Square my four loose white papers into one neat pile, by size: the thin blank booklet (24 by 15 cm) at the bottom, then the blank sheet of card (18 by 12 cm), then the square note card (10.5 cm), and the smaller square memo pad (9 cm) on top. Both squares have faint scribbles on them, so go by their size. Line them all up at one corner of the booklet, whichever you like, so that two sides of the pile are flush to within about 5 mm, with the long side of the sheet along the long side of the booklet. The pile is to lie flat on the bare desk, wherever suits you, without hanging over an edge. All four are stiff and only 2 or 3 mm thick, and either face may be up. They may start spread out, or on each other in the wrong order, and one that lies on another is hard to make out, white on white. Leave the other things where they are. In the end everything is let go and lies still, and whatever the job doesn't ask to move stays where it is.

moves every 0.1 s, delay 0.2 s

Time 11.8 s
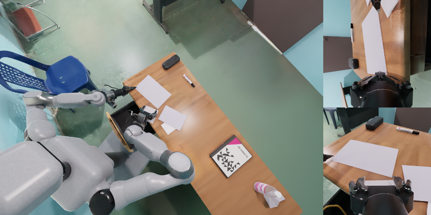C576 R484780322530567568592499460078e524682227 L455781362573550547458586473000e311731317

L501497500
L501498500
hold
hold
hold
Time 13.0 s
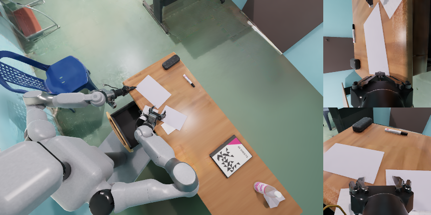C576 R506780321533567567590501455078e528680212 L456780362573549547458587473000e311731317

R559504495500504499500e503503473
R545509496500503500500e502507483
R531513497
R515512498
R507510497
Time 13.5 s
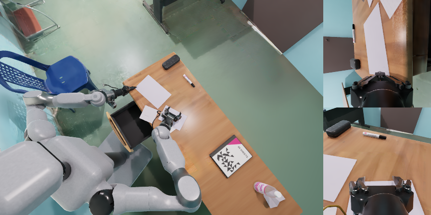C576 R530783320536566566587501451078e529680202 L456780362573549547458587473000e311731317

R500509499
R499509500
R500506500
R500504498
R499504498
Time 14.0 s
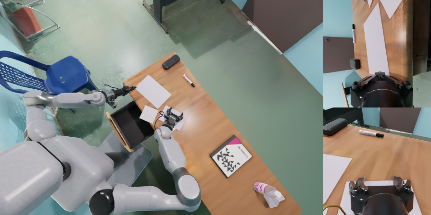C576 R532785320537566566587501451078e529681202 L456780362573549547458587473000e311731317

R499504498
R499504497
R499504497
R499504498
R499504498
R499504498
R499504498
R499504498
R499504498
R499504498
R495503492 L503498485500503499514
R491502486 L506497470501506497507
R486502477 L509498453501509496507
R483502472 L510500444500510496500
R481502470 L511498439500511495506
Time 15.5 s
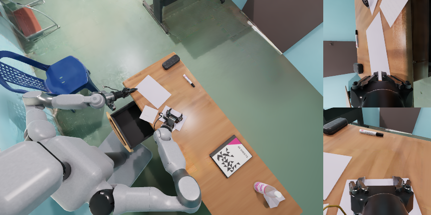C576 R529786315537566565587500451078e529682198 L458778352578545543461589478007e310732316

R480502470 L511497439501511495505
R479503470 L511498438501511495509e496512486
R479503470 L511498438500511494507e498514485
R479503470 L510498439499510494510
R480503469 L510498440500511495507
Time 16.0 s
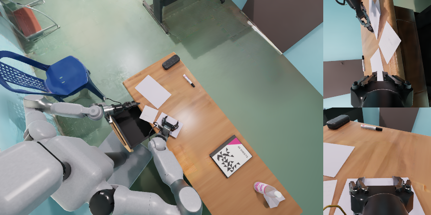C576 R521785301537566566587500451078e529682188 L465774322590535528467594488017e308735311

R482503472 L511497439501511495509
R483504475 L511497440501510495506
R487504480 L510501441500511495509
R489504484 L509505445500511495506
R493497489 L506521462500508497500e505515488
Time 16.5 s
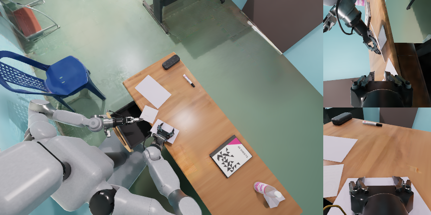C576 R514785290537565566587500451078e527682179 L471771292597524511477597497029e311742306

R496489494 L503534474500507498500e505513488
R510486493 L502540484500506498500
R522485492 L502539487500505499500
R536485485 L507527493
R546481482 L513514496
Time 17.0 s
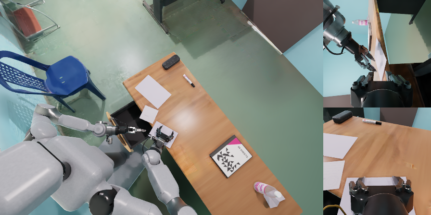C576 R516782284535568565587501452078e523683167 L474783279599516498484599500032e314749302

R552480479 L517505498
R552479480 L517504498
R550479481 L517504498
R548479482501502498500 L516503498
R537484487 L509503499
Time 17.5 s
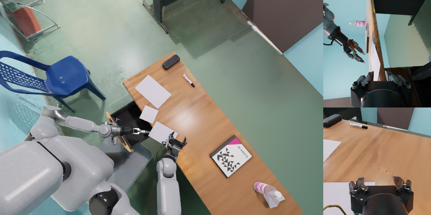C576 R538774273535568565588501452078e509689142 L482786278599517498483599500032e320754301

R527487492 L502503499
R513492497 L499504499
R507495500e500496500 L499504499
R502497502e501495501 L499504499
R501498501 L499503499
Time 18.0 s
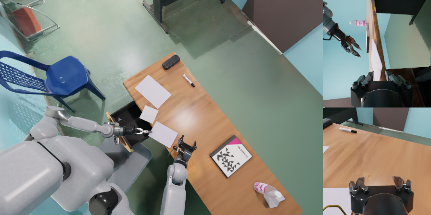C576 R549770268536567564587500451078e503693135 L484786278599517498483599500032e323756301

R502497501 L500502499
R502497501
R501498501
R501498501
hold
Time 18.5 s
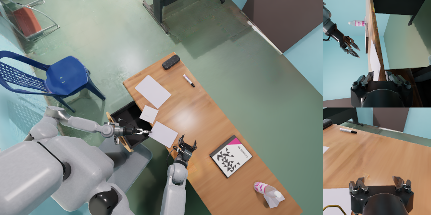C576 R549770268537567564587500451078e503692135 L484787277598518498482598500032e323756301

hold
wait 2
L501496502500500499491
L502492503500500499491
L503489504501500500484
L504488505501500500488
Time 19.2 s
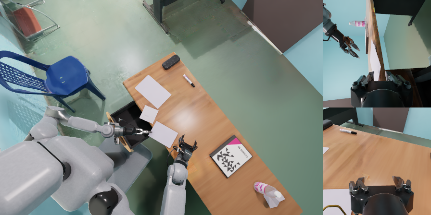C576 R549769269537567565587500451078e503692135 L485786277598517497483599500026e324756301

L502491504500500499479
L501496503500500499484
L500498502500500499493
L500499502
L500500502
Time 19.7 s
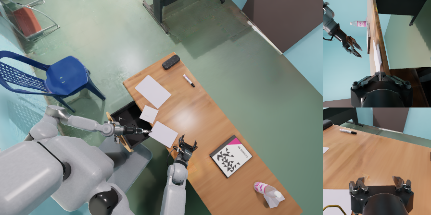C576 R549769269537567565587500451078e503692135 L486783278599517497483599500002e324755302

L499500502
L499487502
L500474501
L500461502
L499456504
L493465523502501500500
